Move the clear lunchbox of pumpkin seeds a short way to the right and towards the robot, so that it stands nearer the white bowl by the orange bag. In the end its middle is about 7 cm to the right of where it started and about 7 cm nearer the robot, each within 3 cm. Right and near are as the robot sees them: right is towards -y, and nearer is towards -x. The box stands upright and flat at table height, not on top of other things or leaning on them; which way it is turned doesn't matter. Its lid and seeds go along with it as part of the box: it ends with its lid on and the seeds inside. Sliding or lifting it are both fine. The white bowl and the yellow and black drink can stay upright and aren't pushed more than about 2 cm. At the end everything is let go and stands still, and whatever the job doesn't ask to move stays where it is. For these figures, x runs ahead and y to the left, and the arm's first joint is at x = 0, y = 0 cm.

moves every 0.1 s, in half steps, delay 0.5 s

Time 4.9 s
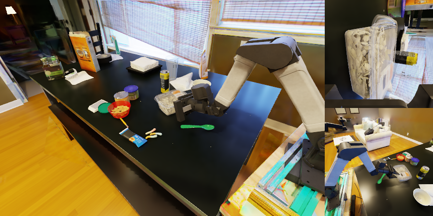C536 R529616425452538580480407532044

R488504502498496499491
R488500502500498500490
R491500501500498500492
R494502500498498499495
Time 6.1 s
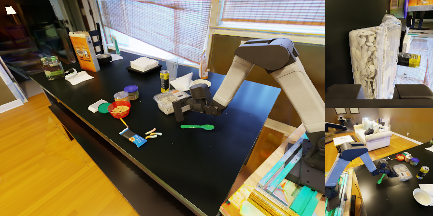C536 R527618426452539579479408533010

hold
hold
hold
hold
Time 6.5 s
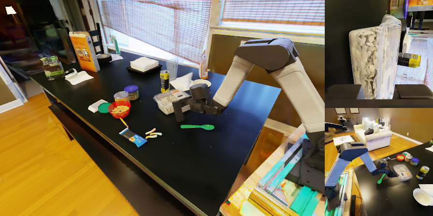C536 R527618426452539578479408533010

hold
hold
R503488499
R505474498
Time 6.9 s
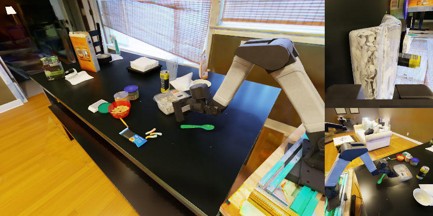C536 R527618426452539578479408533010

R515474500
R527476502
R551480508504504502500
R572482514506506502500
R588482518507508503500
R594480523507508503500
R590476524509508504500
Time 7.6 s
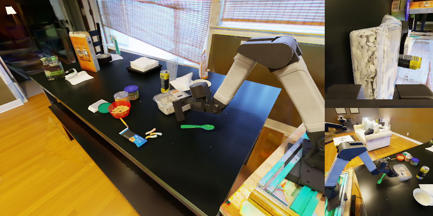C536 R527617425450542576477409535010

R578472521511508505500
R562470519510508506500
R539468516512506507500
R533470515512508507500
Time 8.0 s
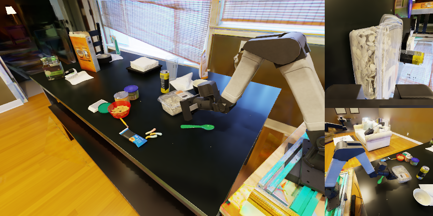C536 R536618425449544574475410537010

R533472515512508507500
R534474516512508507500
R532474517512510507500
R526480515510510506500
